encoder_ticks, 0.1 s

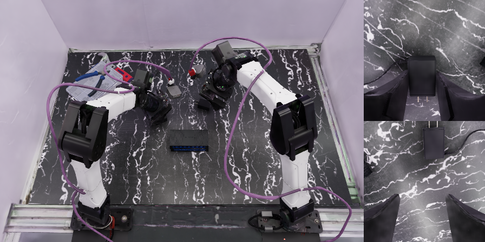R joints 25 121 107 -57 -15 -41, 407 -88 104, 17 35 -92, 93 -37 3, 61. L joints -18 111 72 -27 23 39, 382 131 27, 24 -49 -84, -89 -46 2, 34. Camera -171 13 959, 50 3 -87, 1 -100 -3
2338,3420,3261,1398,1883,1586,61,1845,3310,2868,1743,2304,2489,34

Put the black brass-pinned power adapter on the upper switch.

2303,3527,3389,1354,1865,1585,61,1830,3249,2941,1612,2313,2504,0
